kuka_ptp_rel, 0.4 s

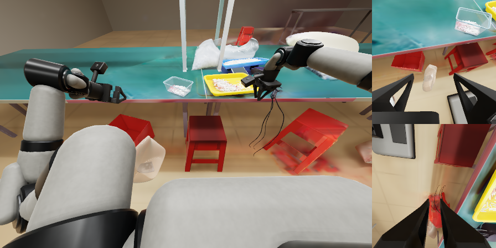R joints -55 60 -41 -100 -15 16 -92, 542 -285 96, 0 -1 -100, 99 15 -1, 21. L joints -3 49 38 -132 36 87 -33, 520 381 132, 69 -15 -70, -21 -98 0, 89. Torso joints 438. Base. Camera 63 63 424, 69 0 -72, -1 -100 -2

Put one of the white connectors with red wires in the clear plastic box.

R: GRIP(21.9)
SET_base({forward 19.9, left 4.7, turn_left 0.00})
